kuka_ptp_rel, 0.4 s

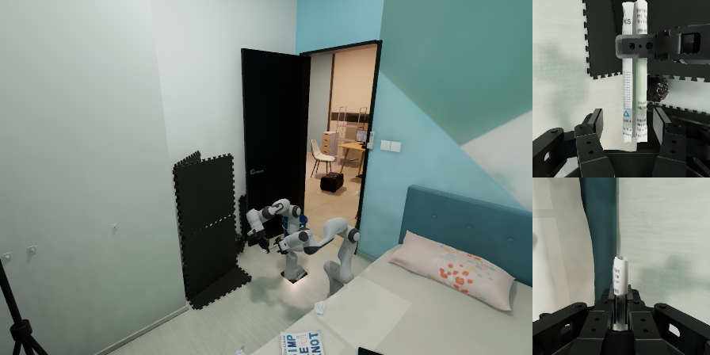R joints 39 -24 -30 -111 28 97 -35, 444 -89 565, 0 64 -77, -1 -77 -64, 7. L joints 0 -30 -13 -121 -57 101 -51, 375 -59 578, 0 -77 -64, 0 -64 77, 49. Camera 1517 1146 1653, -62 -72 -30, -76 65 0

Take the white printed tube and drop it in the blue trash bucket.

R: PTP_REL {A1 -3.27, A2 -2.51, A3 -4.33, A4 1.20, A5 -3.43, A6 -6.27, A7 -2.47}
R: GRIP(0.4)
L: PTP_REL {A1 3.04, A2 0.65, A3 4.70, A4 5.85, A5 7.75, A6 -8.49, A7 -1.39}
L: GRIP(49.2)
